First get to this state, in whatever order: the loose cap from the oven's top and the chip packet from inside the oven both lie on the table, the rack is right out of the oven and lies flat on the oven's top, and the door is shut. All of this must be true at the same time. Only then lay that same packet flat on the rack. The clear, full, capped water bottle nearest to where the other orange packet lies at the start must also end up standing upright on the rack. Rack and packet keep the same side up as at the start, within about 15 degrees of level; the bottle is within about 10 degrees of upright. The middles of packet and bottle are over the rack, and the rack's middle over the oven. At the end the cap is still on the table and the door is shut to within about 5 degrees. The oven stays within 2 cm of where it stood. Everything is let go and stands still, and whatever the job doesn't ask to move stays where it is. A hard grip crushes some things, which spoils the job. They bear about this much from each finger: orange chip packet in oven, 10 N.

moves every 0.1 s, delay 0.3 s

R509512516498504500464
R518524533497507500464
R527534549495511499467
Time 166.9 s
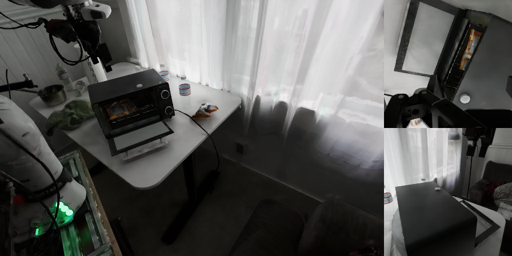C539 R414575426497599511427491568088e358494315

R534540558494512499477
R537542563493513500487
R538542566493513500500
R535538562494512500500
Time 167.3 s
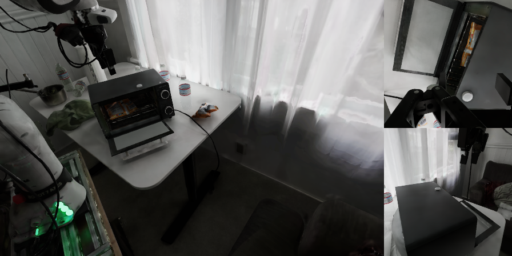C539 R418583434499600509432493573056e364490325

R531534558495511501500
R524525547497509501500
R520518538498507500500
R514509526499505499500
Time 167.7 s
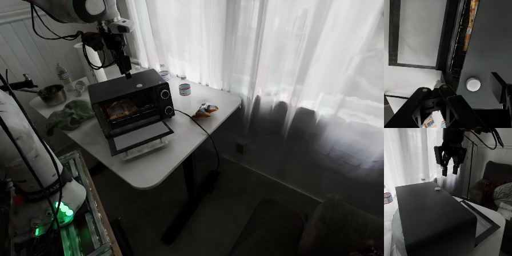C539 R427595449500600502441499581052e379487344

R509503516500503499500
R506499510
R505497505
R504497504
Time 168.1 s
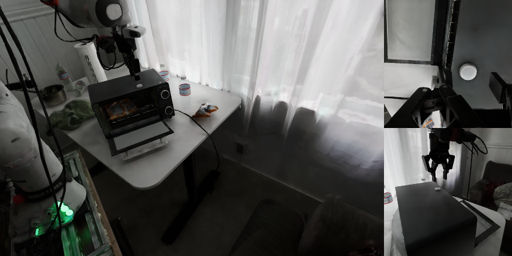C539 R431600457498600500445499584052e389488354

R504498503
R503499502
R503500501
R502500501
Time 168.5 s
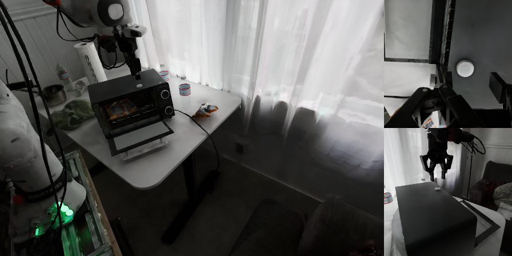C539 R432599458499600500446499584052e390488355

hold
hold
hold
hold
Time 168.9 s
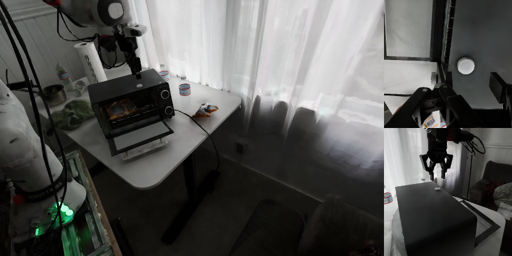C539 R433599458500600500446500584052e391488355

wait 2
R500510501
R501517501
R500522501
R500524499
R499521498
R499517497
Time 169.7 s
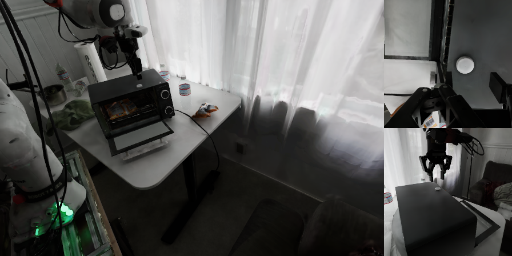C539 R433602459500600500446500584052e392489356

R499514497
R499512496
R499512496
R499512496
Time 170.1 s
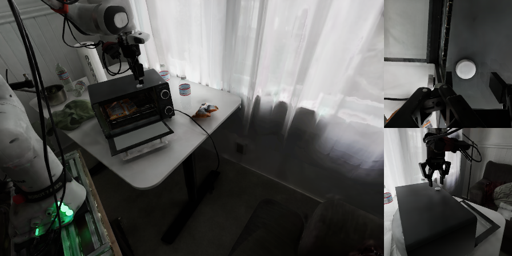C539 R433607460499600500446499584052e395489359

R499510496
R499507495
R499504495
R499502495
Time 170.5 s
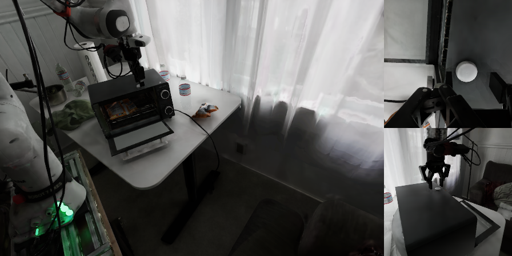C539 R433610460499600500446499584052e396490360

R499502495
R499502495
R499502495
R499500496
R500499497
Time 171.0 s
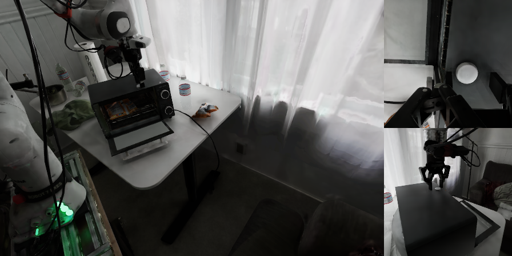C539 R433611460499600500446499584052e397490360

R500498497
R500497498
R500497498
R500498499
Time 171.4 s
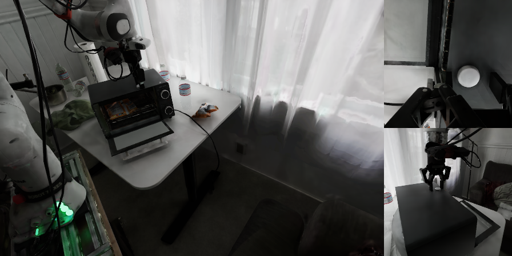C539 R433612459499600500446500584052e396490360

hold
hold
hold
hold
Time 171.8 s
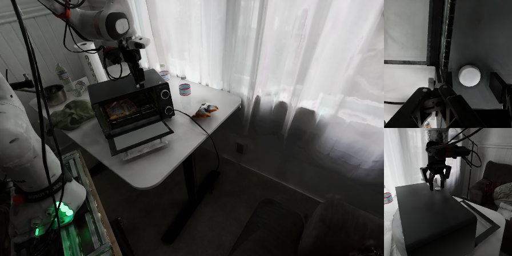C539 R433611459500600500446500584052e396490359

R500500500500500500460
R500500500500500500460
R500500500500500500460
R500500501500500500461
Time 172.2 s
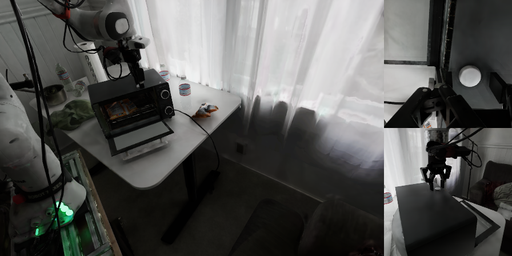C539 R433611459500600500446500584049e396490359

R500500501500500500471
R499500501500500500474
R499500501500500500474
R500500501500500500474
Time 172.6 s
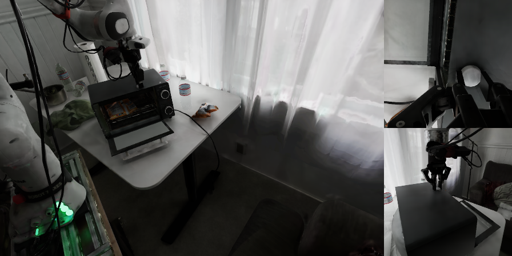C539 R433611459500600500446500584027e396490359

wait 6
R504484495500501500490
R508468490500502500490
R522469478499512500490
R533474467499520502490
R543488458499528503490
R549501452499533504490
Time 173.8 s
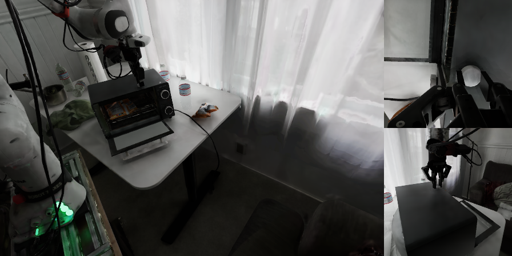C539 R436606458502600501449500586027e394489357

R549513450499534504490
R547520453499534504490
R543530461500530503490
R540538470501526502490
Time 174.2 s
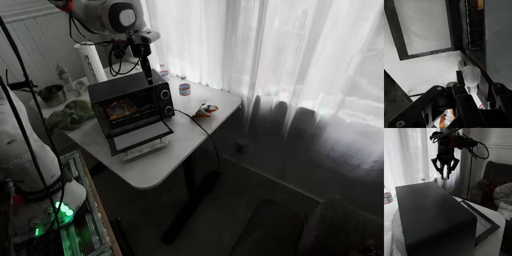C539 R452604446502600500477501597027e393488353

R536552480501520502490
R534563485501515502490
R531576492500509502490
R529585497500505502490
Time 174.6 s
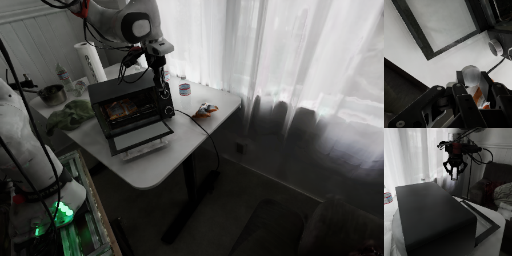C539 R466612434501600500505500600027e399489354

R528592501
R528594504
R522580506
R515564507
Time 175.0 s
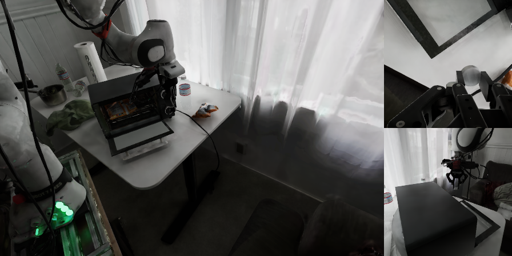C539 R474634430501600500512500599027e412495360

R509547509
R506535509
R504524508
R504519506
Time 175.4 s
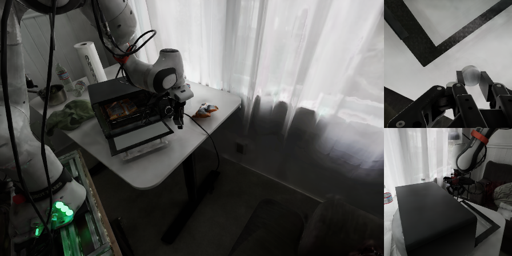C539 R478655430500600500513500599027e426505368

R504514504
R504511503
R503509502
R503507502
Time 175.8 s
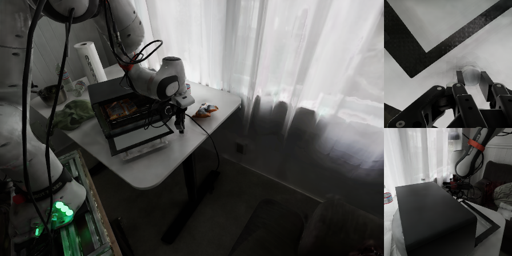C539 R478660431500600500513500599027e429508371

R503506502
R502506502
R502506502
R502506502
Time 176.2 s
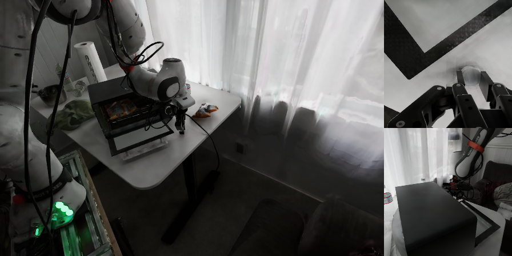C539 R479661431500600500513500599027e430509371

R502504502
R501502501
hold
hold
hold
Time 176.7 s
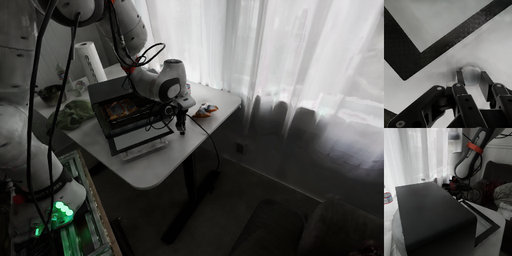C539 R479662432499600500513500599027e431510372

hold
R499500499500500500514
R499500499500500500509
R499500499500500500509
hold
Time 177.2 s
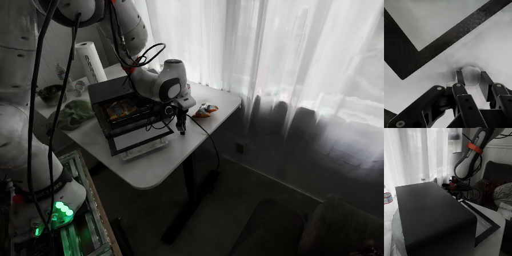C539 R479662432499600500513500599027e431511372

hold
hold
hold
hold
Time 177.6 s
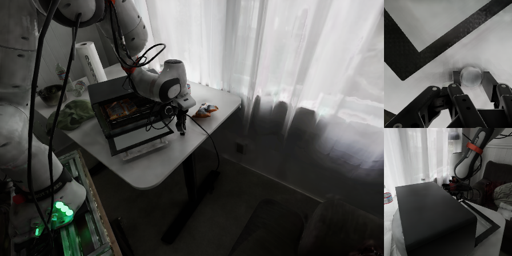C539 R479662432500600500513500599035e430509371

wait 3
R499478500
R499457499
R495441500501503502500
R488431498501506506500
R476431496503512513500
R468434495505517518500
R463440495507520521500
R461444496508521522500
